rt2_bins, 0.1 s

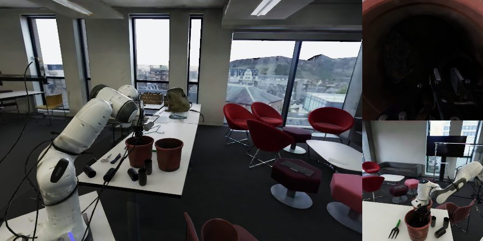R 498 453 173, 0 2 -100, -68 -73 -1, 20. Camera 38 -740 735, 56 78 -28, 82 -57 3

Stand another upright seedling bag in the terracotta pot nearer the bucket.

0 126 119 138 127 128 129 197
